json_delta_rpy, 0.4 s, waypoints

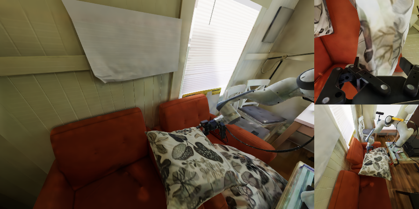R 573 83 -44, 20 94 -28, 22 23 95, 87. Camera 256 663 548, 73 -45 -52, -50 -86 3

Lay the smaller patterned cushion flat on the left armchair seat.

{"arm": {"position": {"x": 11.7, "y": 21.9, "z": -11.0}, "rotation": {"roll": 1.0, "pitch": -0.6, "yaw": -1.0}, "grip": 1.00}}
